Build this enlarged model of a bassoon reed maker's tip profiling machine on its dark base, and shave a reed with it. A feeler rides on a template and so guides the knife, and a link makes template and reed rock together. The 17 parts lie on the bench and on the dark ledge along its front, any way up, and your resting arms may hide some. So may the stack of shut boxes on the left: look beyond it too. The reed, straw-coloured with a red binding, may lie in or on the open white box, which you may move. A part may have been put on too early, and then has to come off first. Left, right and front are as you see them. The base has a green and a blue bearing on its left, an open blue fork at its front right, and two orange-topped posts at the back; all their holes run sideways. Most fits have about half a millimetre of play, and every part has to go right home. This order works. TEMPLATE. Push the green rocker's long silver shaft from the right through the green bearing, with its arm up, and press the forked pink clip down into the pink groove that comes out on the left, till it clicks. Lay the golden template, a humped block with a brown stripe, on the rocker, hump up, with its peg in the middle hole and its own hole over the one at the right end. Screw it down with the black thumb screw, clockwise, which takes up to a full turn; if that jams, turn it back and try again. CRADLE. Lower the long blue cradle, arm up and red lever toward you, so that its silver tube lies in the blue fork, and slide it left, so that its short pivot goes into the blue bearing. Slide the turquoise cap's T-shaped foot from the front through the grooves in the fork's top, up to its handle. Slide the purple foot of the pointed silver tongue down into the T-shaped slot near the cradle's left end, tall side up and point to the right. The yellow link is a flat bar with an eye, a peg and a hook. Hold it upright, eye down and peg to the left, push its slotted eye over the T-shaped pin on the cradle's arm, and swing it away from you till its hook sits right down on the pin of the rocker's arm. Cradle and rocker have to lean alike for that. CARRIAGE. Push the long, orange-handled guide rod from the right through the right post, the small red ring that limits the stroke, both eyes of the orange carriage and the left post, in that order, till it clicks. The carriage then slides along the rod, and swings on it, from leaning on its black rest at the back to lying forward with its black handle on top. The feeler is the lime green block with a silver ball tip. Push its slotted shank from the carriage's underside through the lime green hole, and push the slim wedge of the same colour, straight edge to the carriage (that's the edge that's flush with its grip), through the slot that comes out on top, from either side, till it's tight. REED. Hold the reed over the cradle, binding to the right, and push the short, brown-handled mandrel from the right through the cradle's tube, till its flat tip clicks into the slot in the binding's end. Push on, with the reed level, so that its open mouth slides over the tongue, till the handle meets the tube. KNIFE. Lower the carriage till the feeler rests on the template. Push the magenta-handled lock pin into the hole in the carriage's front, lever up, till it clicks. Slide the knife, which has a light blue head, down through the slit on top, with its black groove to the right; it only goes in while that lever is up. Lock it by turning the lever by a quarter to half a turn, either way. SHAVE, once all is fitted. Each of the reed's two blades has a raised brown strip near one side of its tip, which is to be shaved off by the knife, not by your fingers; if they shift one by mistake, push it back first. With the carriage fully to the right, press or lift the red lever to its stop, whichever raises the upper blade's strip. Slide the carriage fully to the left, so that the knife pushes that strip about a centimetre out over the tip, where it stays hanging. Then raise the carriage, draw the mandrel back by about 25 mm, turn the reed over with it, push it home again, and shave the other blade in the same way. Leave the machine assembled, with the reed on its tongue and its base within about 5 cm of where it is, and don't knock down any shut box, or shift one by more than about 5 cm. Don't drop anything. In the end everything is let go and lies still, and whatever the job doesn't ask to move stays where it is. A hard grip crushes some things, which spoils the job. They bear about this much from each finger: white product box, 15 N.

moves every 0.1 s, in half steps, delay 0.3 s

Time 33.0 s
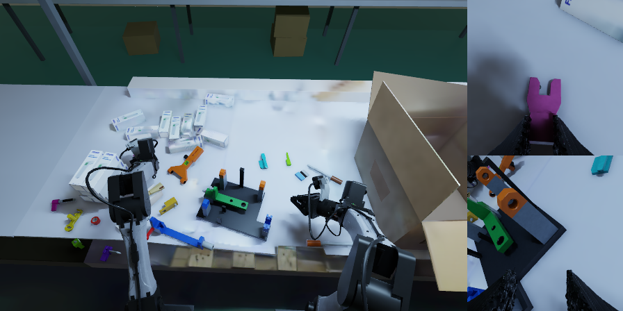C551 R551688352431546556572553546037 L389714420443558558571499571018

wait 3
L500486498
L500470498
L500448498
L500426498
L510410500500502496490
L520400501502504492490
L548386504505508480490
L572372508511510469490
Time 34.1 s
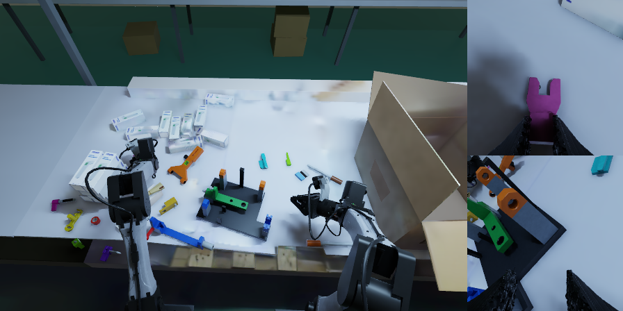C551 R551688352431546556572553546037 L389714419443560556571501571017

L588364506514512461490
L573372514519510471490
L577376512519508469490
L571386509517506471490
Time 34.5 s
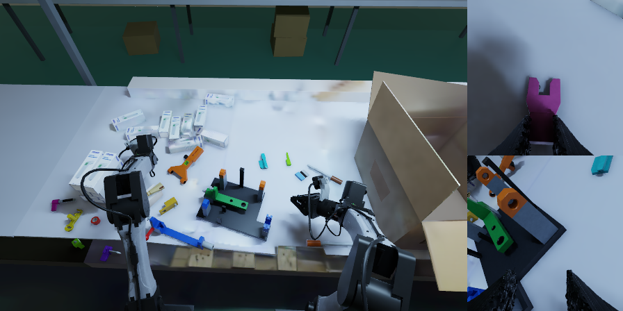C551 R551688352431546556572553546037 L393711415450570551572500570017

L580388498514506465490
L590380492514506463490
L588374492514506463490
L592378488512506461490
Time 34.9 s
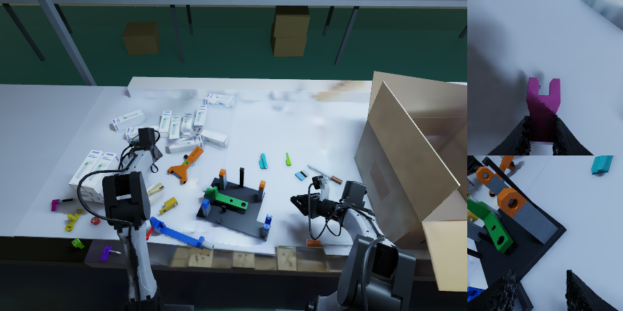C551 R551688352431546556572553546037 L403706413462577551573491568017

L593386479508504460490
L585398478506502462490
L589406472502502462490
L591410468500500460490
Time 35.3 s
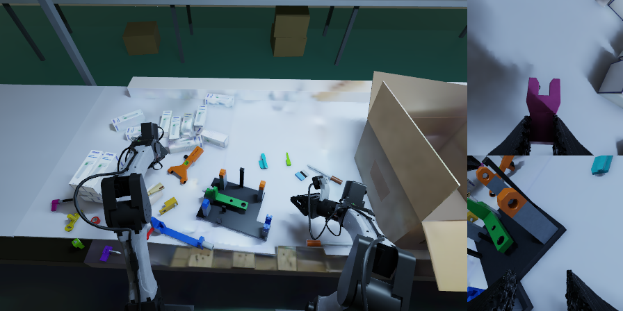C551 R551688352431546556572553546037 L414700409477584548571481568017

L581412470502500464490
L582414466500500464490
L586418460496498462490
L577420468498498466490
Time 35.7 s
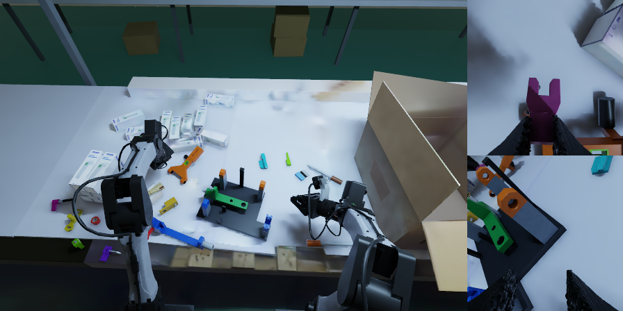C551 R551688352431546556572553546037 L425698403491591541567475570017

L580424464494496464490
L584426458490494464490
L570426465494496468490
L576432458490494468490
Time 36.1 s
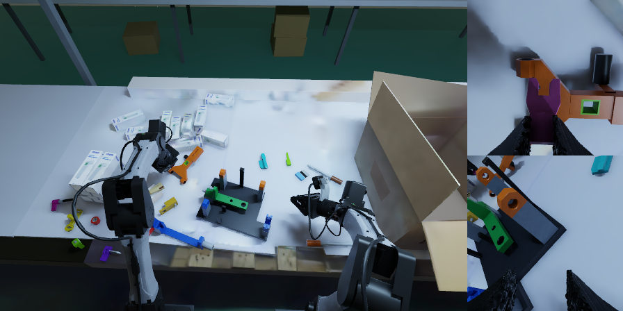C551 R551688352431546556572553546037 L435697396504595531561473574017

L580436450484492465490
L566434463491494472490
L570436459485492471490
L574442450480490469490
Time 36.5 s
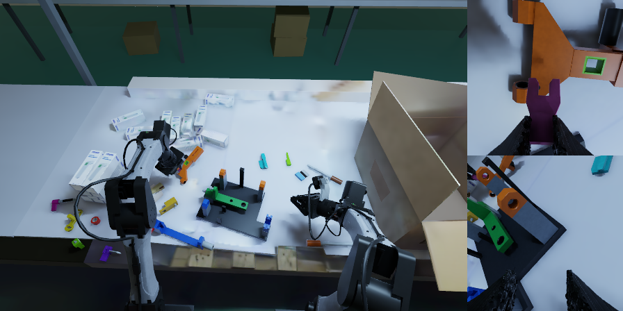C551 R551688352431546556572553546037 L443697389516597521555474579017

L581446442472488465490
L583454434466488466490
L566456451475490471490
L556462457477490475490
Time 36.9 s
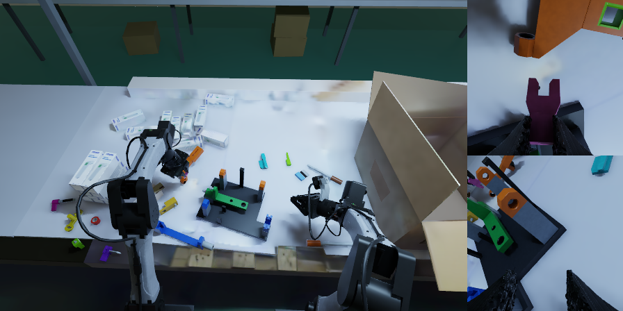C551 R551688352431546556572553546037 L451695383526596510548478585017

L552468459477490477490
L543470470481492481490
L545472472483494483490
L543474472481494483490
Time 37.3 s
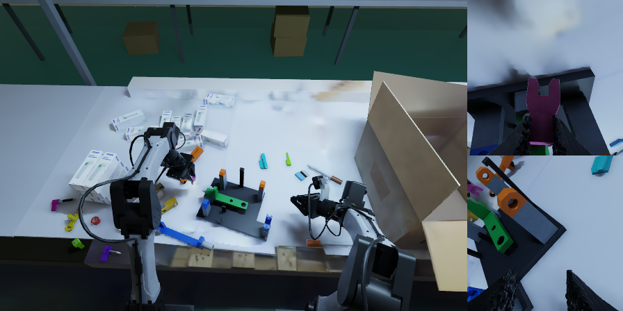C551 R551688352431546556572553546037 L459692376536593499542485589017

L537478476483494485490
L535478476485496487490
L533478478485496487490
L531478480487496489490
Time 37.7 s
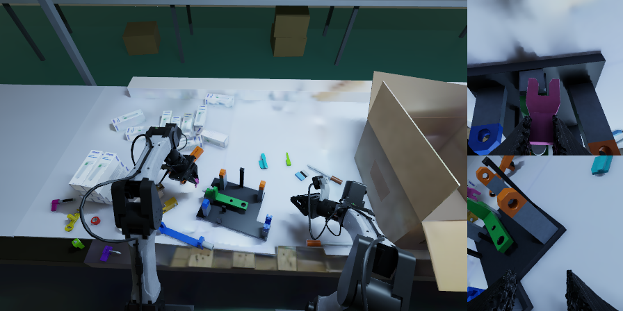C551 R551688352431546556572553546037 L462691373540591494538489592017

L531478480487496489490
L533478480487496487490
L529480483487496489490
L529484483487496489490
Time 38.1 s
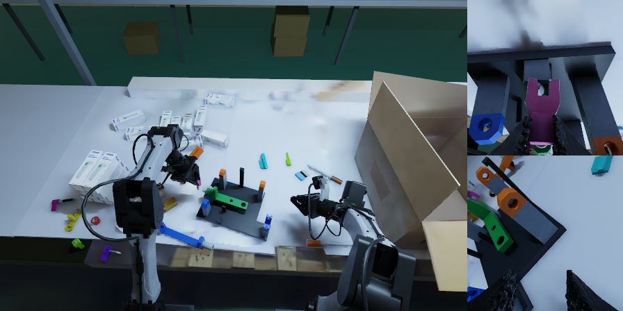C551 R551688352431546556572553546037 L464691371543590490537493593017

L529490483487496489490
L527490485489498489490
L525488485492498490490
L523490485492498490490
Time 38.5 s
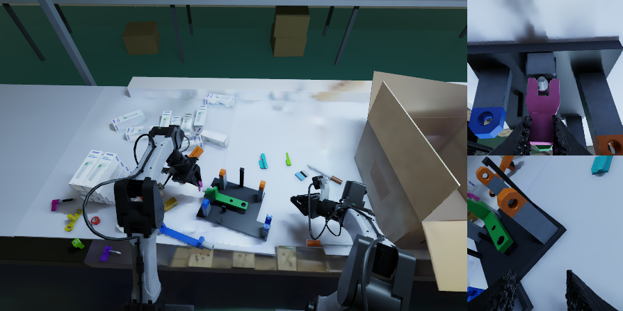C551 R551688352431546556572553546037 L466691370544589488535496594017

L521490485492498492490
L521490485492500492490
L521490485492500492490
L517490487492500492490
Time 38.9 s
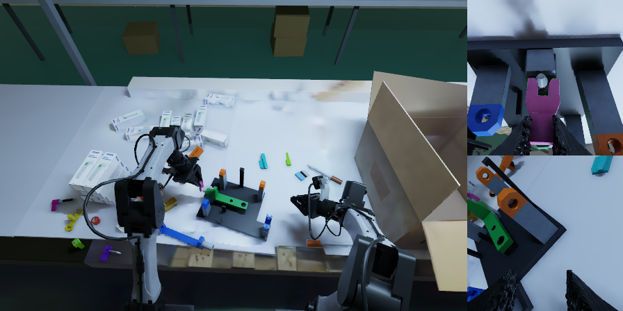C551 R551688352431546556572553546037 L466691369546588487534496594017

L510492492494498494490
L504494496
L500494502
L498494502
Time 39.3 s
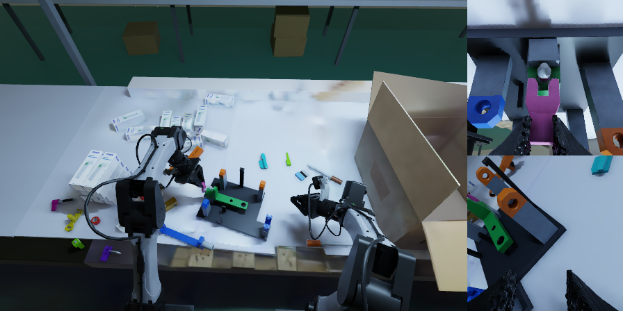C551 R551688352431546556572553546037 L469690368548586484534498594017

L498494504
L498496504
L498496504
hold
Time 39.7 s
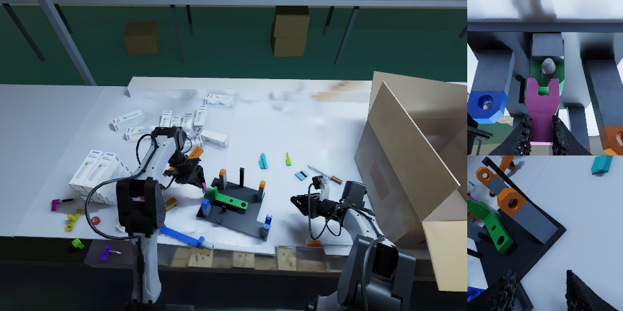C551 R551688352431546556572553546037 L469690367549586483534499594017

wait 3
L500502500502502502490
hold
L500504502
L498504502504502502490
L500506502
L500506502506502502490
L500508502506504502490
L500508502508504502490
L500508502508504502490
L500506502508504502490
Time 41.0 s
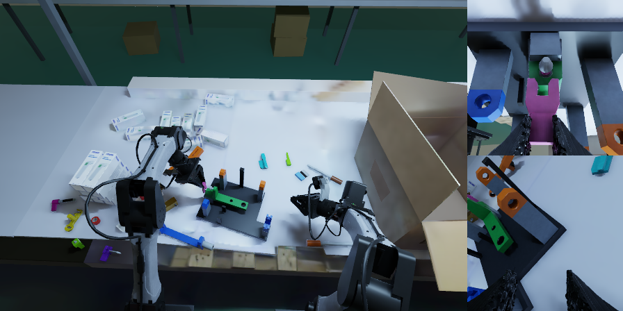C551 R551688352431546556572553546037 L469690367549586484534498594017

L500502502510504502490
L500500504512504501490
L500500502510504502490
L500494504510504502490
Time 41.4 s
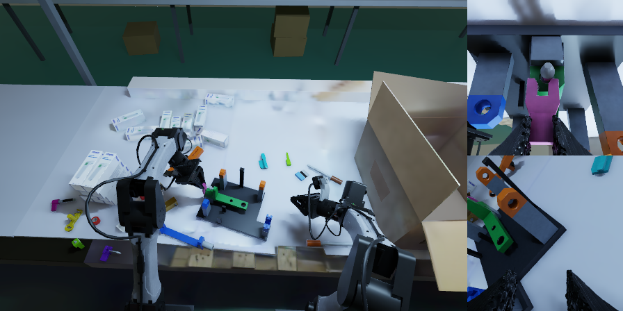C551 R551688352431546556572553546037 L469691367549586484534499594017

L500490502510504502490
L500490500510504502490
L500490500510504502490
L500488500510504502490
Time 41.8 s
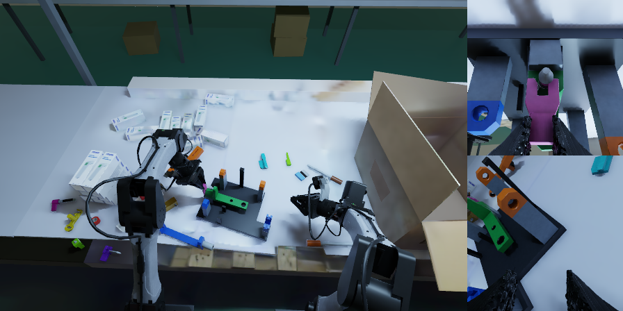C551 R551688352431546556572553546037 L469693368549585484534498594017

L500488500508504502490
L498490502506504502490
L498496502
hold
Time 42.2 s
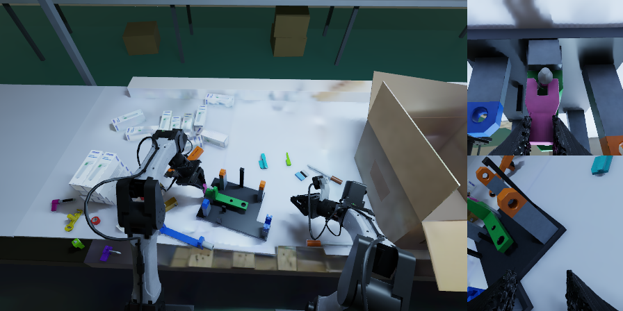C551 R551688352431546556572553546037 L470692367549586485534496594017

hold
hold
hold
hold
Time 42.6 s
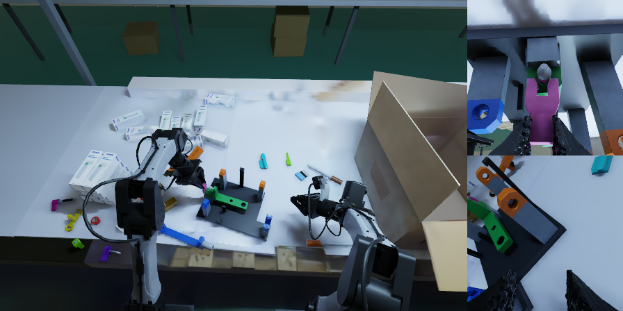C551 R551688352431546556572553546037 L470692367549586486536495593017

hold
L500502500
L502504502
L502504500
L500506500500498498490
L502508500
L502506500
L502504502
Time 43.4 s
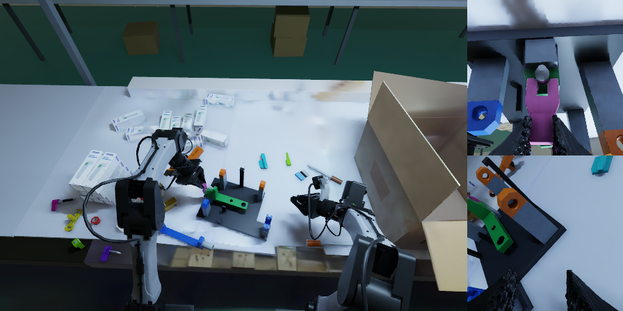C551 R551688352431546556572553546037 L470692368548587487536494593017

L500506500
L500508500
L500506500
L500506500
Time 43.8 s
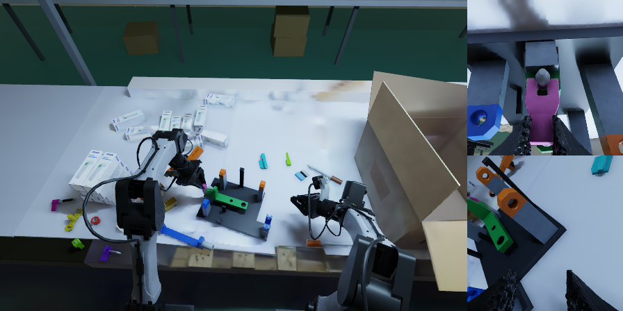C551 R551688352431546556572553546037 L470693368548587487536494593017

L500504500
L500504500
L500504500
L500504500
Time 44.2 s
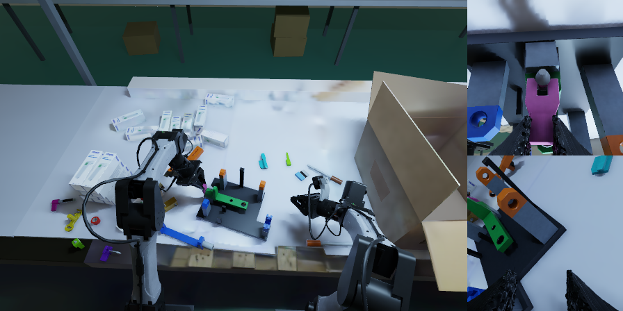C551 R551688352431546556572553546037 L470693368549587487536494593017

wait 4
L502506500
L500512500496500500490
L498516500494500502490
L498520500492500504490
L498526500490500504490
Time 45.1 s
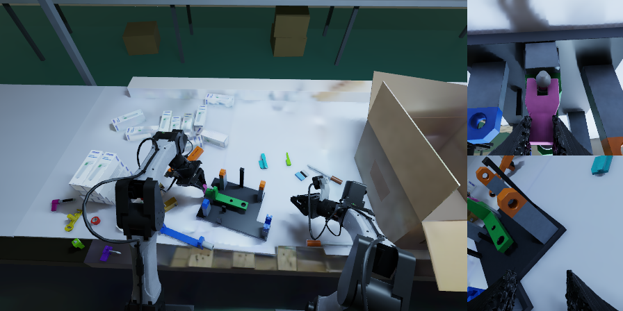C551 R551688352431546556572553546037 L470693368549586487536493593017

L494530500490500506490
L492536500488500507490
L492540500486500507490
L492540500486500507490
L492536498488500507490
L492532498488500507490
L492528498490500506490
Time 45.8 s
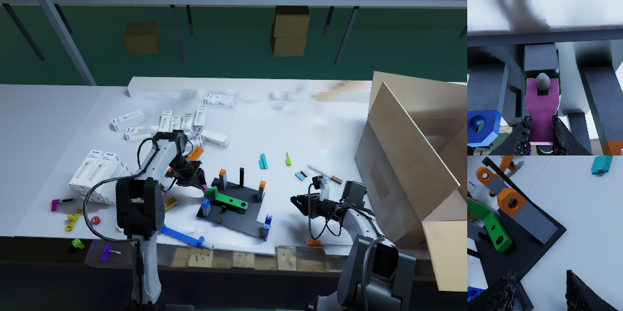C551 R551688352431546556572553546037 L470694368549586487536494593017

L492528498490500506490
L492530498490500506490
L494526496490500506490
L494522496492500506490
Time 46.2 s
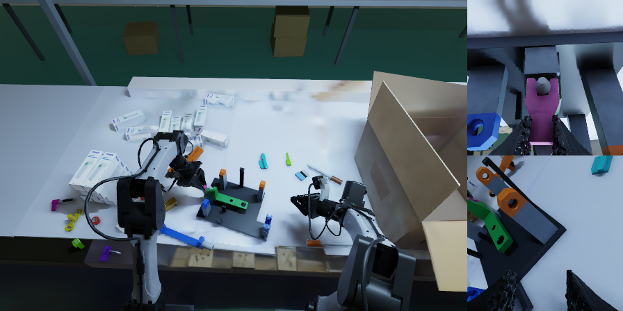C551 R551688352431546556572553546037 L470695368549586486536495593017

L494522496494500506490
L494520496494500506490
L494520496496500506490
L494520496496500506490
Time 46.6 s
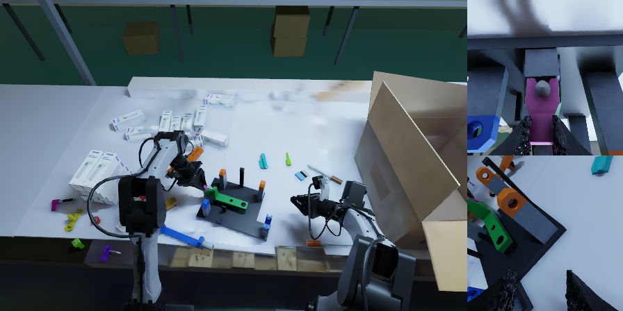C551 R551688352431546556572553546037 L470696368549586484536497593017

L494520496496500506490
L494520496496500506490
L494520496496500506490
L494520496496500506490
L494520496496500506490
L496512498498500504490
L498504498500500500490
L498504500500500502521
L498504498500500502521
L500504500500500500517
L506492500
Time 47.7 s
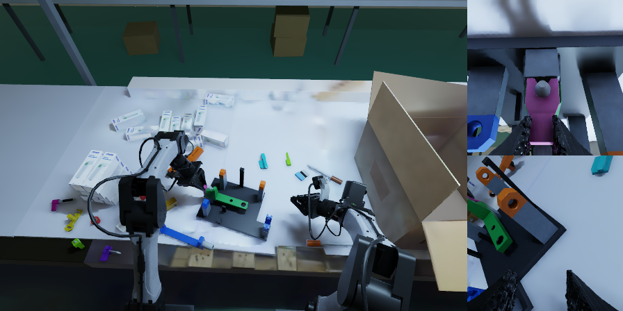C551 R551688352431546556572553546037 L470696368549586484535497594018

L508482500504500494500
L508482500504500494500
L502470502504500494500
L494458504504500494500
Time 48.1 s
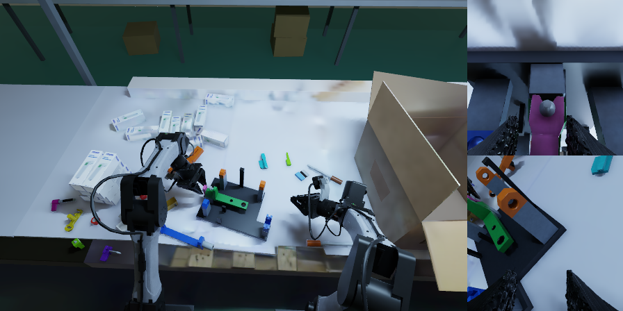C551 R551688352431546556572553546037 L468699368545587482536501593036

L486440507508498494500
L478426509510496494500
L480438503508498494500
L488448499506500494500
L498456494506502494500
L504460496506502494500
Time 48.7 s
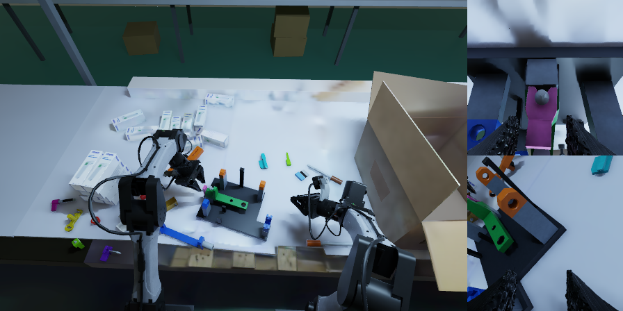C551 R551688352431546556572553546037 L466695370546588485534499594036

L504460498506502494500
L504460498506502494500
L504464498506502494500
L502472498506500496500
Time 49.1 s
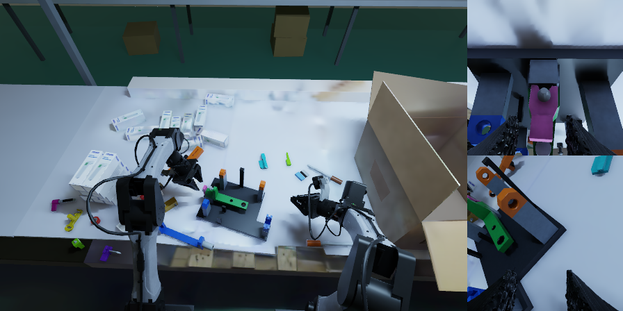C551 R551688352431546556572553546037 L465694370546587484533499594036

L500478498
L500484500
L500494500
L500504500
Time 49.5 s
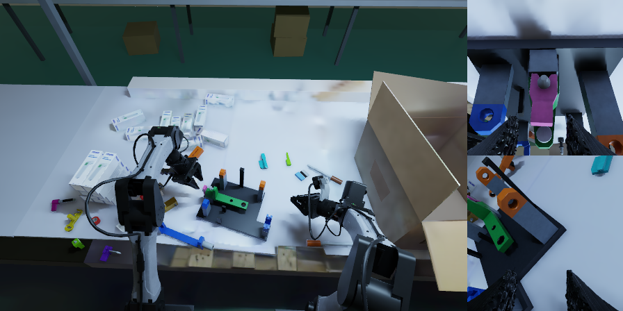C551 R551688352431546556572553546037 L466691369548587485534497594036

L500508500
L500508500
L500508500
L500508500
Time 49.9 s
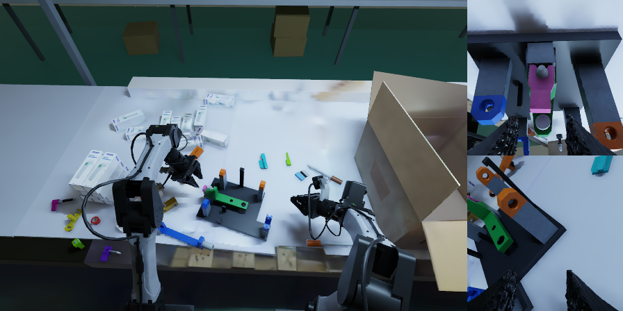C551 R551688352431546556572553546037 L466688369548587487534495594036

L500508500
L500506500
L500506500
L500506502
L500506502
L500504502
L500504502
L494500500506508502500
L490496498510514502500
L482488497520526503500
L472478495530534507500
L466470494536540508500
L462464496541544510500
L460468500543548512500
L458480500541550514500
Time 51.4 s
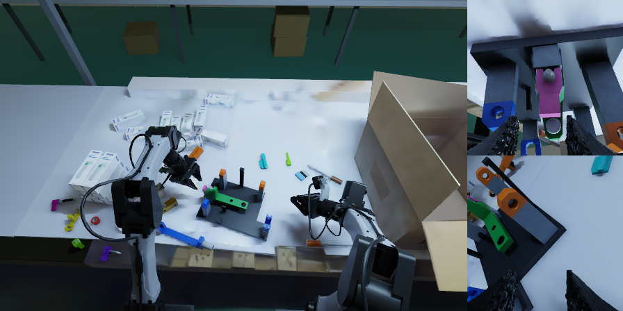C551 R551688352431546556572553546037 L464689367547587486543491590036

L458492498537552516500
L456496498535554516500
L456496500535556518500
L456496500535556518500
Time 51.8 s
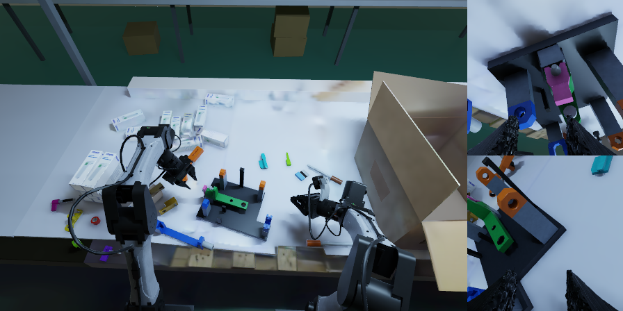C551 R551688352431546556572553546037 L460685366543590491561478576036

L456494500533556518500
L454494500533556518500
L454496500531556519500
L454498500529558519500
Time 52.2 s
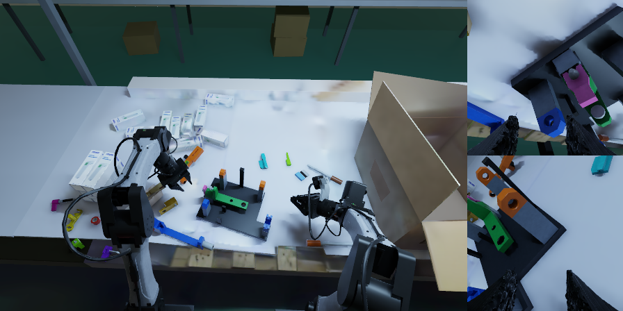C551 R551688352431546556572553546037 L455686364537593492578474556036

L456498500529558519500
L456500500529558521500
L456500500527558521500
L454498502527560521500
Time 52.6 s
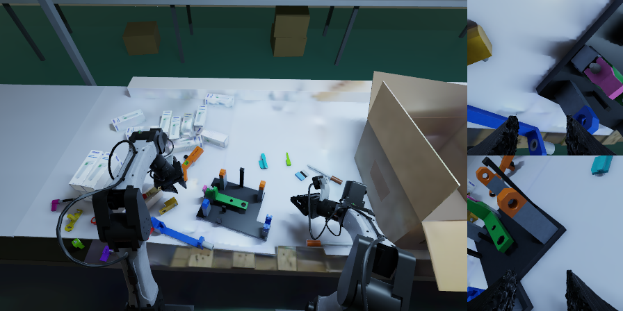C551 R551688352431546556572553546037 L450687362530595493591473532036

L454498504525560521500
L454500500523560521500
L456500500521560519500
L456498500521560519500
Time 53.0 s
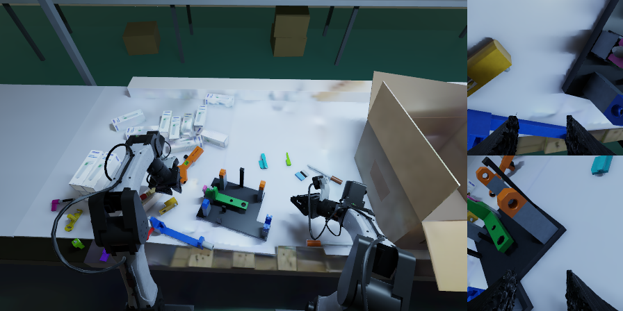C551 R551688352431546556572553546037 L446689359524597494597477504036

L456498500519560519500
L458498498519560521500
L458500498517560521500
L458500498517560521500
